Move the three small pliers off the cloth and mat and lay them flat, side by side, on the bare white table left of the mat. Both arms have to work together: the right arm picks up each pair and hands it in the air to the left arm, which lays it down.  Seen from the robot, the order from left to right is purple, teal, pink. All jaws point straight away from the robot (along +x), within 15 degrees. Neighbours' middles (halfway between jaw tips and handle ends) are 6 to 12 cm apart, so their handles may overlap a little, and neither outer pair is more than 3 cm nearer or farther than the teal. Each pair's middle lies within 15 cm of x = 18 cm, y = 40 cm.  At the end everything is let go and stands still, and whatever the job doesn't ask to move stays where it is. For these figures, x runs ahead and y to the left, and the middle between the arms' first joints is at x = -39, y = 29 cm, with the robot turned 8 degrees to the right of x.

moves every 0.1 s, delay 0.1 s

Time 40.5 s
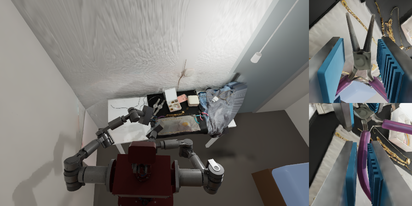C558 R511803389514566574568439541009e562768334 L507807401556580522530456585014e416759344

L500500500500500500487
L500500500500500500487
L500500500500500500487
hold
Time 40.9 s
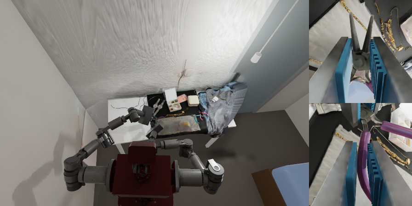C558 R511803389514566574568439541009e562768334 L507807401556580522530456585014e416759344

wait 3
R500500500500500500514
R500500500500500500511
hold
hold
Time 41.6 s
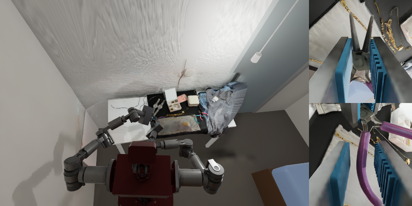C558 R511803389514566574568439541020e562768334 L507807401556580522530456585014e416759344

hold
hold
R501492490500500500540
R502484481500500500540
R503478476500500500530
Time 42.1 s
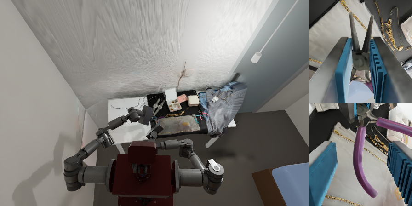C558 R512801387515565574568439540052e562768334 L507807401556580522530456585014e416759344

R504474472500500500514
R502485484e493503495
R500497496e497504496
hold
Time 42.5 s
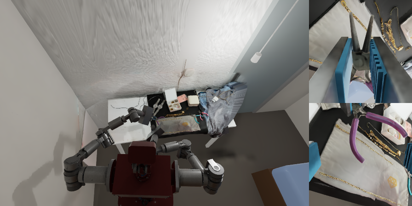C558 R513793379514565574568439541073e559768332 L507807401556580522530456585014e416759344

hold
hold
L498501501501501501490e499501500
L491503503502502502490e497501500
L483506505503504505490e495502500
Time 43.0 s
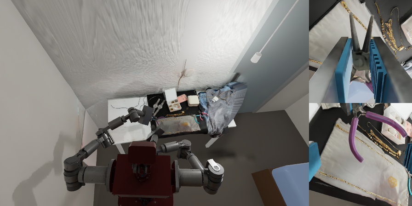C558 R513793378514565574568439541073e559768332 L507807401556580522531455584014e415759344

L475509507504506508490e494501500
L467511507504507510490e492502500
L460513508505509511490e490503500
L455514508505511512490e488503500
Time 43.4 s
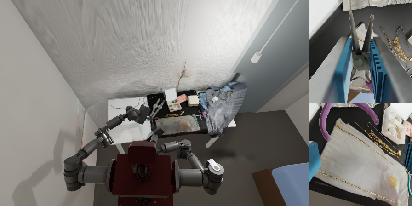C558 R513793378514565574568439541073e559769332 L494811404547585522546455577014e413760344

L451514507504512514490e489502500
L447514505503513515490e489502500
L444513503502514514490e487502499
L441511500500515514490e486503499
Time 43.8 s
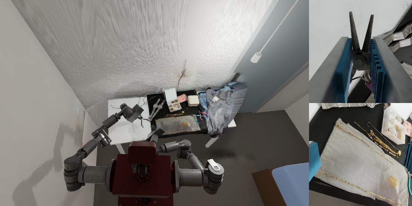C558 R513793378514565574568439541073e559769332 L472818406532593519569463562014e408761344

L441510498499515514490e487502499
L443508496499515513490e487502499
L446506493497514512490e487502499
L449504491496513511490e488501499
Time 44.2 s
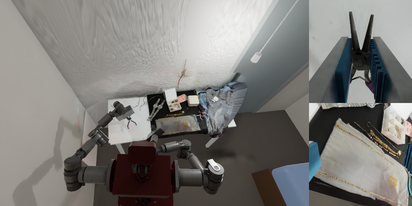C558 R513793378514565574568439541073e559769332 L444822405514598511590482541014e401762343

L454503491496513509490e489502498
L459502491496512507490e490501498
L465500490496510506490e491501499
L472500491496508505490e494500499
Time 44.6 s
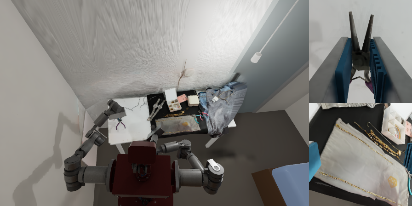C558 R513793378514565574568439541073e559769332 L428823401505600504597494525014e397763343

L481500494497505504490e496500500
L490500497498503502490e498500500
L496500499e499500500
hold
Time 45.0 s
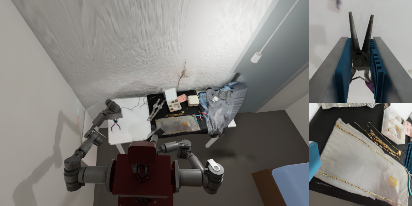C558 R513793378514565574568439541073e559769332 L421823398500600499598500518014e396763343

hold
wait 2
L500506500
L500511500
L500511500
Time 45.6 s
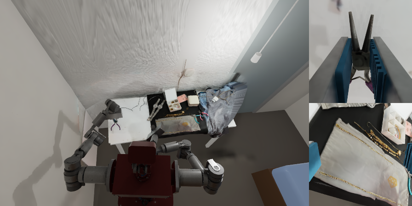C558 R513793378514565574568439541073e559769332 L421825399500600500598500518014e396763342

L499511499
L499510500
L500509500
L501507500
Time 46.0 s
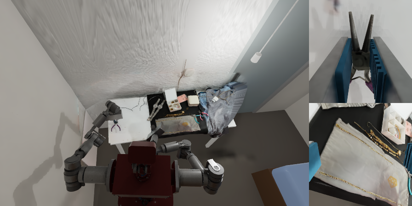C558 R513793378514565574568439541073e559769332 L420829399500600500598500519014e395765342

L500505500
L500503500
L500503500
L500501500501499500520
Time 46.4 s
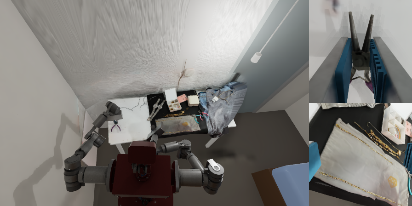C558 R513793378514565574568439541073e559769332 L420831399500600500598500519014e395765341

L500500499501499500520
L499501500500500500507
L500501500
hold
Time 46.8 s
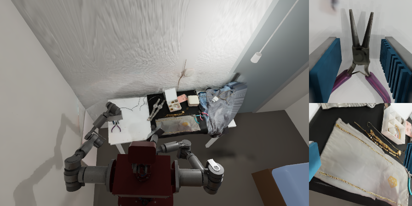C558 R513793378514565574568439541073e559769332 L420832398500600500598500519034e395766341

hold
L499495500500500500540
L500490500500500500540
L500486500500500500517
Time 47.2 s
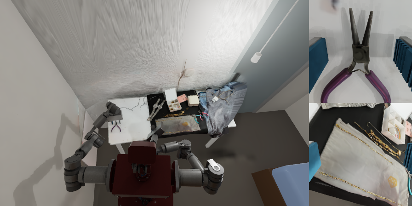C558 R513793378514565574568439541073e559769332 L420830398500600500598500519073e395766341

L500482500
L500489500
L500498500
hold
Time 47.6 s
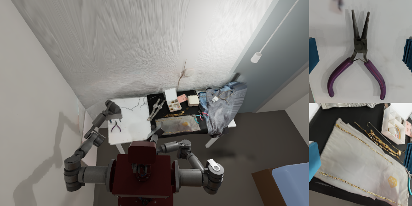C558 R513793378514565574568439541073e559769332 L420825399500600500598500519074e395764342

hold
R502503502499501501500e503502500
R507512506495501504500e511507499
R514523510491502507500e522513497
R522532515488504511500e531517495
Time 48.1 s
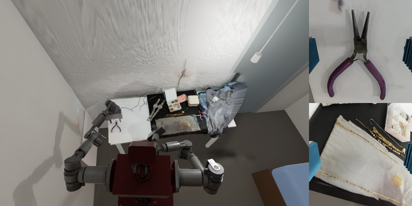C558 R516798381512571569572446543073e565772331 L420825399500600500598500519074e395764342

R531537519486506514500e539521491
R541537522487508516500e546523486
R551535524489510518500e551523480
R563531526493512519500e554521474
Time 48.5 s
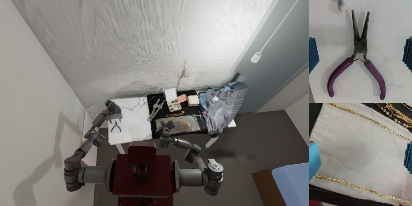C558 R533813391499584554587474542073e583781325 L420825399500600500598500519074e395764342

R575523528498514518500e555518468
R585514527502515515500e553513465
R592505524505515512500e550508464
R593496519508514509500e544503464
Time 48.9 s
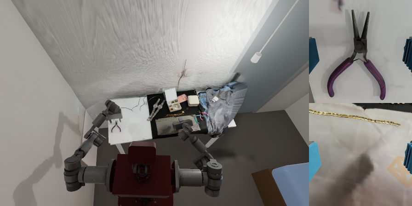C558 R568820403490582557597496522073e605786312 L420825399500600500598500519074e395764342

R590489515509513506500e539500466
R577486509509510503500e530497472
R559486505508507501500e522497478
R535492501504504500500e513498487
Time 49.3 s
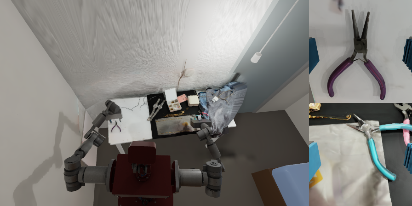C558 R599815407495574567600500508073e618786301 L420825399500600500598500519074e395764342

R513496500e504499496
hold
hold
hold
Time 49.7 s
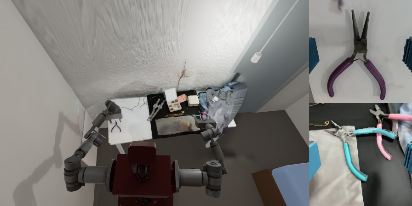C558 R605813407497572569600500505073e621786298 L420825399500600500598500519074e395764342

hold
R497504504501498501460 L504497501500496498500
R493508507502495501460 L509494501500492497500
R494507505501496500470e513491498 L508495501500494498500
R496508504501496500482e518487498 L508495501500494498500
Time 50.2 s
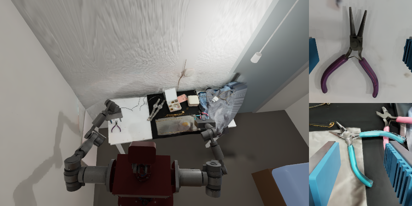C558 R602816409492571570599501511027e622785297 L422824399503600500596497527074e396764342

R496510505501494500493 L510494501499492497500
R497507504501496500500 L507495501499494497500
R497508503501496500500 L507495501500494498500
R496511504501494500500e516486499 L510494501500492497500
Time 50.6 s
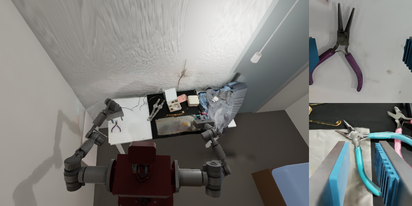C558 R601819411487570571598500518021e626782297 L425821399506600500593494537074e398763343

R498508503501496501500e519483500 L507495501500494498500
R500507502502496500500 L507495501500494498500
R498511503502495500500 L510494501500492497500
R499509501500497501500e511489501 L507495500500494497500
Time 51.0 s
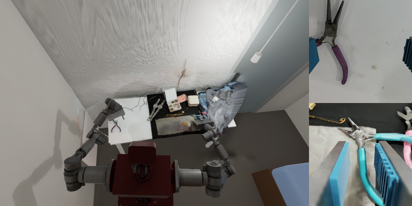C558 R599824412481568571597501525021e631778296 L429819399510599501587490548074e400763343

R500508501501496501500e515484502 L507495500499494498500
R499512501502494500500 L510494501499492497500
R500509500501496500500 L508495501500494497500
R501504501 L508495501500494498500
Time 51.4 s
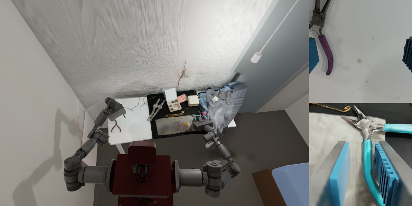C558 R598827412476567570595501531021e635773297 L432817400514599501582488555074e402763343

R501504501 L510494501500491497500
R500503500e506490503 L507496501500494498500
Re508487504 L507496501500495498500
R502501500 L510493501500491497500
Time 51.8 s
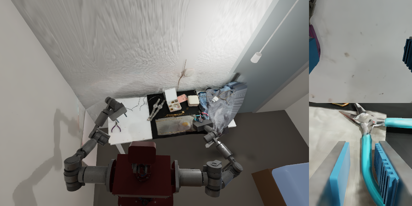C558 R599829412476567570595501532021e637770298 L436814401517598503576485563074e403763343

R501501500 L507495500499494498500
R500500500500500500479 L507496501499495497500e497498501
R500500500500500500479e506488505 L510493501500491497500e498500500
R500500500500500500491e508485506 L506495501500495498500
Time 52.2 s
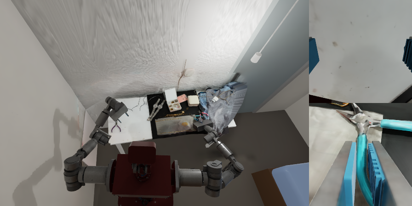C558 R599829413476567570595501532010e639768298 L441811401522597505565482574074e405763343

R501500500500500499491 L507496501500495498500
R500500501500500500491 L510494501500491497500
L507496500500494498500
R500496499e508485505 L507495501500494498500
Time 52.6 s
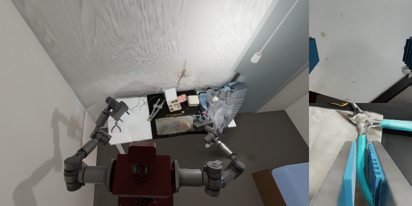C558 R599829413476567570595500532010e640765299 L443809401524597507559480578074e406763342

R500491500e509482505 L511493501499491496500e499499500
R496479497 L527483503499490496500e508491505
R490467494 L541473505500490497500
R487465492 L547468505501491496500
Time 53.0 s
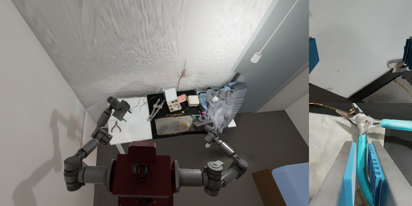C558 R596821411475568570595501533010e643760300 L455802402528595510544478587074e410760344

R485466491 L545469505500491496500
R482466490 L546469506500490496500e519471508
R481467489 L546469506500490496500e516468508
R490482494 L525482503500495499500
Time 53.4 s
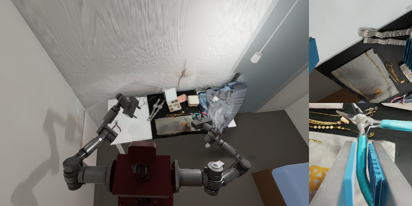C558 R589808407475568569595501533010e644758300 L472791405532594514530476593074e419751346

R498497499 L506495500
hold
hold
hold
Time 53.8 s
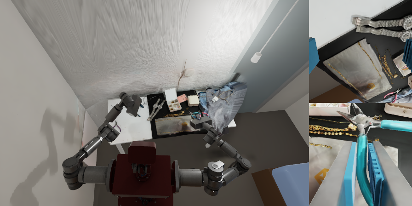C558 R587804406475567570594501533010e644757301 L477787405532594515527476593074e422747347

hold
hold
hold
R497501501e498501503
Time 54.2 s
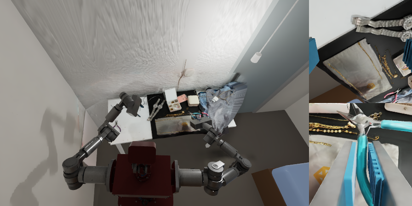C558 R587805406476568569595501533010e644757302 L477787405532594515527476593074e422747347

R488504503e494505509
R477508506498499500491e487510517
R465511508497497499491e479514526
R453512509497496499491e472516531
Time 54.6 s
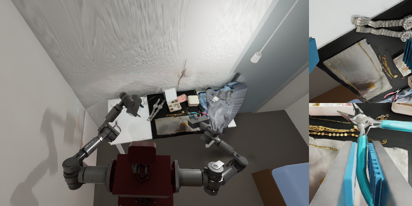C558 R579808409475569568594501533010e638761308 L477787405532594515527476593074e422747347

R444511509497496498491e465516535
R434509507497495497491e457516538
R427506504498494496491e450514537
R422501501499494496491e444511535
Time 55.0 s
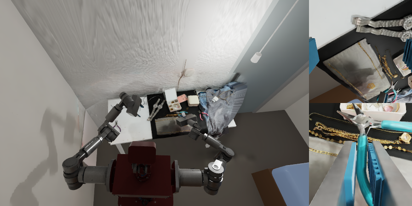C558 R552812412474573563592498540010e620767323 L477787405532594515527476593074e422747347

R421496496500494496491e440507531
R421490492501494495491e437503527
R424485488503494494491e436498522
R427481483504495495491e437495516
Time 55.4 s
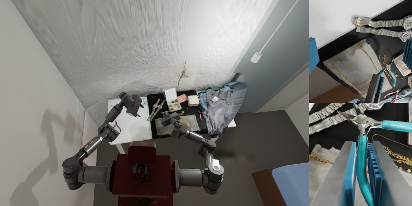C558 R523810410474574562588492546010e598769334 L477787405532594515527476593074e422747347

R434478482504496495491e440493510
R441478480504496495491e445491505
R451478480505497496491e454491501
R462480482504497497491e464492498
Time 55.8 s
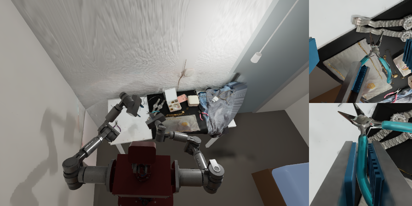C558 R494799401477572566584481551010e573766338 L477787405532594515527476593074e422747347

R472485486503498498491e474494498
R485492492e485496498
R495496497e495499499
hold
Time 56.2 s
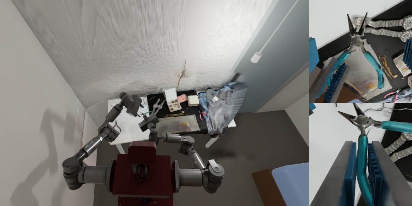C558 R486795397476571567583478552010e564764337 L477787405532594515527476593074e422747347

hold
hold
hold
L502504500500501500460
L504508500500502500460
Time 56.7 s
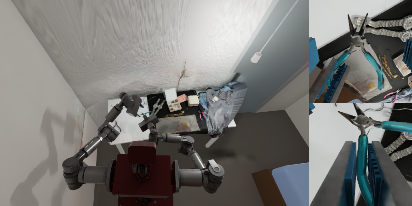C558 R486795397477570567583478552010e563764337 L477788405532594515528476593051e422747347

L504509500500502500484
L503508500e490497504
L503507500500501501500e488495505
L501507500
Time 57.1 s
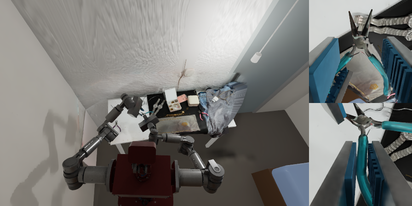C558 R486795397477570567583478552010e563764337 L478792405531594514530476593036e420747347

L502505500500502500500
L502505500
L502505501500501501500
L501503501e493493504
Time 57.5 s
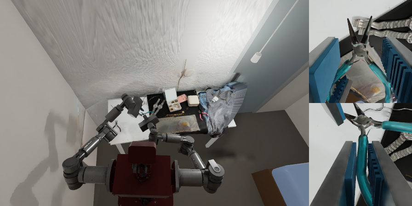C558 R486795397477570567583478552010e563764337 L478794405531594514531476592036e419746348

L501502500e490494504
L500503501
L501503501
L502503500
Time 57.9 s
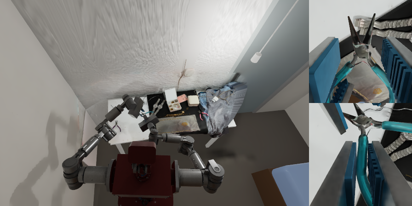C558 R486795397477570567583478552010e563764337 L479795405531594513532477592036e418745349

L501502500
L501502500e494496502
L501503500e493495503
L500502501
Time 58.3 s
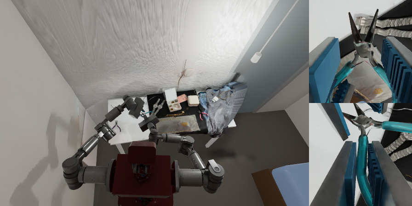C558 R486795397477570567583478552010e563764337 L480797405531594513533477592036e417745349

L501502501
L501502500
L501502500
L501502501
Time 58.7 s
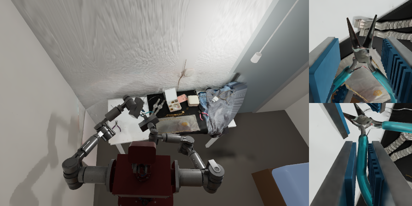C558 R486795397477570567583478552010e563764337 L480797405531594513532477592036e417744349

L500502500
L500502500500500500490
L501502500500500500490e495496502
L501502500e495495502
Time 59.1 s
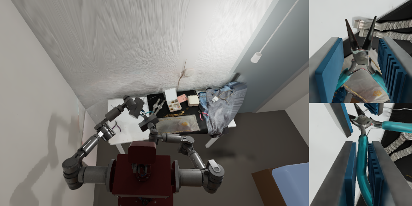C558 R486795397477570567583478552010e563764337 L481799405531594513533477592028e416744349

hold
L500500501500500500473
L501500500500500500473
L500500500500499500484
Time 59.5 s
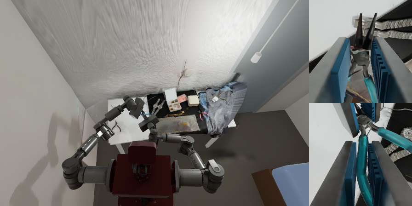C558 R486795397477570567582478552010e563764337 L481799405531594513533476591017e416743350

L500500500500499500484
L500500500500500500484
hold
hold
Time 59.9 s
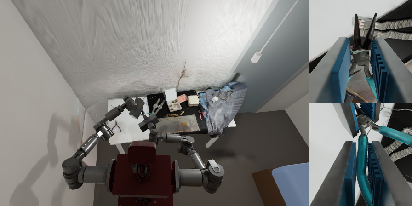C558 R486795397477570567582478552010e563764337 L481799405531594514533476591017e416743350

hold
hold
R500501500500500500514
R500501500500500500510
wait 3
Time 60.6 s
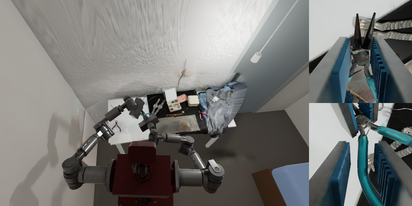C558 R486795397477570567583479551020e563764337 L481799405530594513532476592017e416743350

hold
hold
R506491492501500500540
R512482483500500500540
R516476478500500500531
